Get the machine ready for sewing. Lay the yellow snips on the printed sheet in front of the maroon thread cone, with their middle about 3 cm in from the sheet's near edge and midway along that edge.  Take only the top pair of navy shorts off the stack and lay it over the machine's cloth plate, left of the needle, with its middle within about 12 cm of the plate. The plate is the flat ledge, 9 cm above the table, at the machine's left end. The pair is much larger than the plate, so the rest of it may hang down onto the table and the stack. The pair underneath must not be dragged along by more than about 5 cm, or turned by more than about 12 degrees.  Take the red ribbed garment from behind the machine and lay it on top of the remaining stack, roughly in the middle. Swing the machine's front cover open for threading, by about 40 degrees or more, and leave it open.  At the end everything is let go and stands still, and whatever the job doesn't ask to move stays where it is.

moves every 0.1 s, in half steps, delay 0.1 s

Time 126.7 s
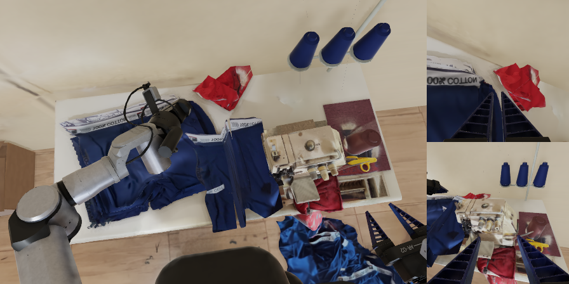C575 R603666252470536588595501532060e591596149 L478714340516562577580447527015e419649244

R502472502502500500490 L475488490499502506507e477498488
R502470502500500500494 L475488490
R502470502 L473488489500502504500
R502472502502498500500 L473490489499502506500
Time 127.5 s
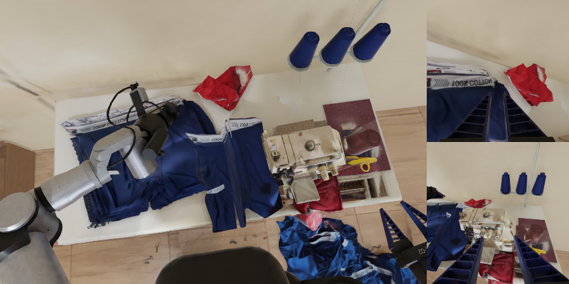C575 R604654253469535589595501533050e587591150 L468709335514564575585454524021e411645240

R502496500 L477490488499502506507
L475488490500502504500
L475488490500504504500
L473490489499502506500
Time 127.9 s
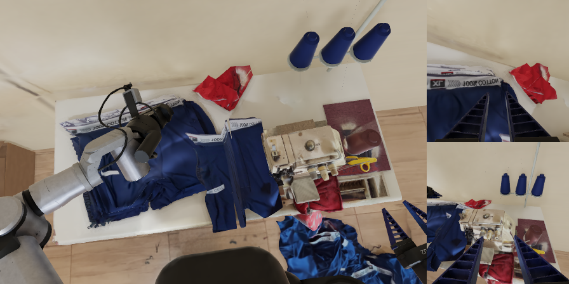C575 R604653253469535589595501533050e586590150 L464707333513565575587457522028e407642238

L475490488499502506500
L475488488499504506500
L477490490
L479490490502502504508e485498485
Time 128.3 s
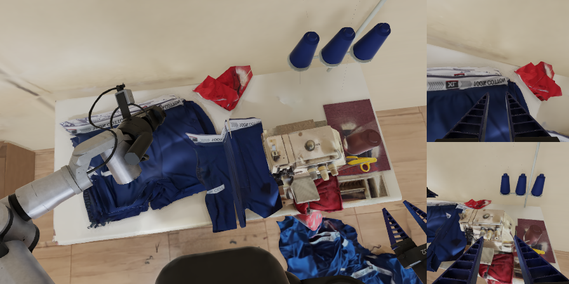C575 R604653253469535589595501533050e586590150 L458705330512566574589460521028e403639236

L477492488500502504508e484498482
L473490487500502504500
L473490487500502504500
L475490488500502504500
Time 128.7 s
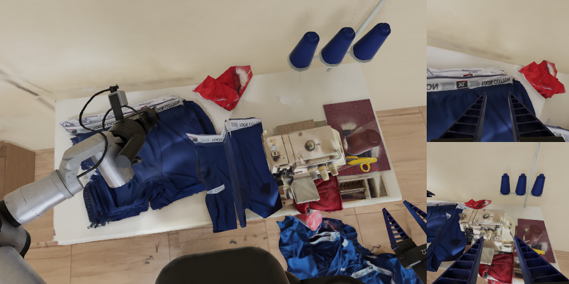C575 R604653253469535589595501533050e586590150 L454703328511566574591463519035e400637233

L475492488499502506500
L475492488499502506500
L479492488
L477492488502502504506
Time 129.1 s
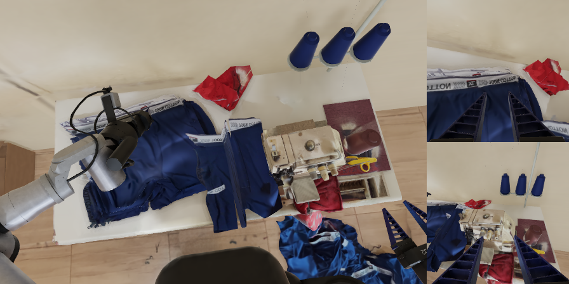C575 R604653253469535589595501533050e586590150 L449701325510567574593467517035e396634230

L477492486502504504506
L473494485500504504500
L473494485500502504500
L475494486500502504500
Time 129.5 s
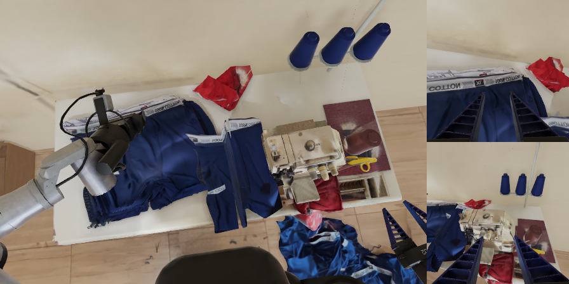C575 R604653253469535589595501533050e586590150 L444699322510566574594469515041e393631226

L475494486500504504500
L473494485500502504500
L477496486500502504500e488498481
L479498486500502504500e488498479
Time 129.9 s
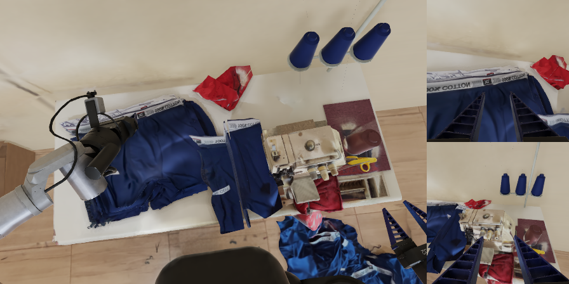C575 R604653253469535589595501533050e586590150 L440698319510567574595472513041e391628222

L475494486502502504500
L473492485
L475494486502502504500
L475496484
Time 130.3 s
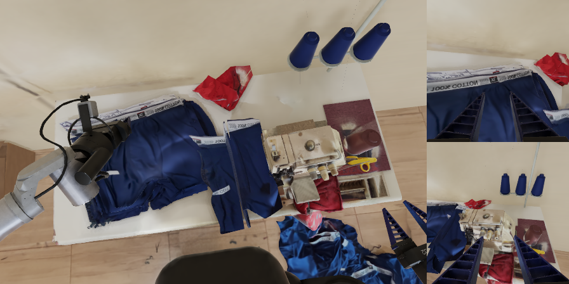C575 R604653253469535589595501533050e586590150 L435697316509567574596475511041e388626218

L475496484500504504500
L473494483500504504500
L477496486
L477498486500502504506
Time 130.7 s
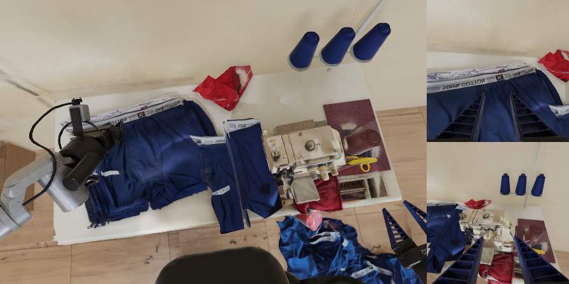C575 R604653253469535589595501533050e586590150 L430695313510566574597477508041e387623213

L475498484500504504506
L475496484502502504500
L474498481
L476498482500502502500
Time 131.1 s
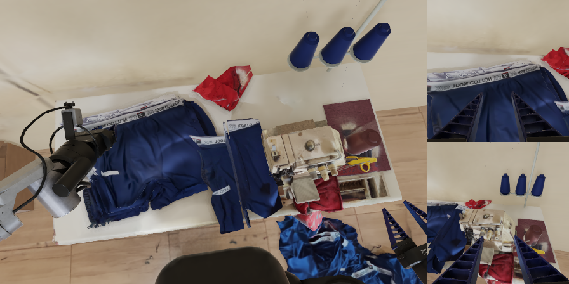C575 R604653253469535589595501533050e586590150 L426695310509566574598479506047e385620209

L473498483500504504500
L475498484
L477498484502502502500
L477498484
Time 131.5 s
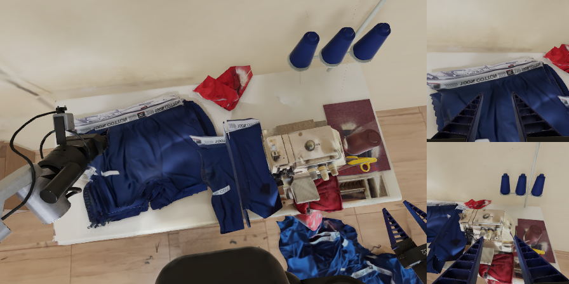C575 R604653253469535589595501533050e586590150 L421694307510566575598481504047e384616204

L476500482500502502500
L474500481500502504500
L474500481500502504500
L476498482502504502500
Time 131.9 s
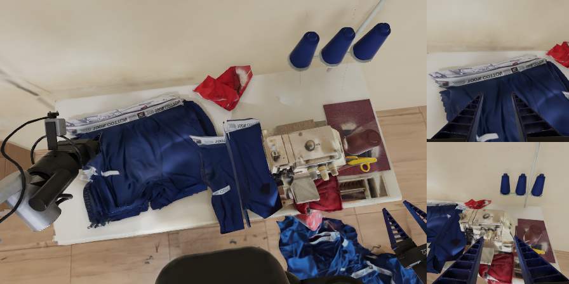C575 R604653253469535589595501533050e586590150 L417693303510566575599483502047e384613200

L476498482502502502500
L474500481500502504500
L479500484
L475500484502502502506
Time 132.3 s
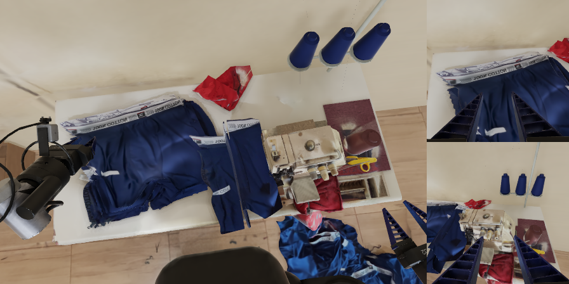C575 R604653253469535589595501533050e586590150 L412693300511565575599485499047e384610196

L473498483502504504506
L472500481
L473498483502502502500
L472500481
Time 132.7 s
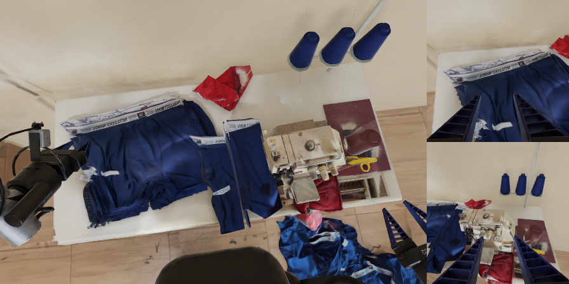C575 R604653253469535589595501533050e586590150 L408692297512564576599486496052e384607192

L470500481500500504500
L472498481500502504500
L477498484
L473500485502502502500
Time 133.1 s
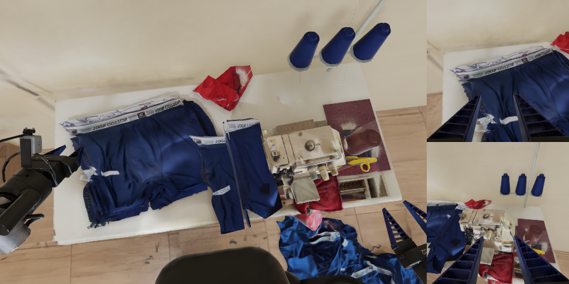C575 R604653253469535589595501533050e586590150 L403692293512564576599488494052e385604189

L473498483
L470500481500500504500
L474498481502502504500
L474498481
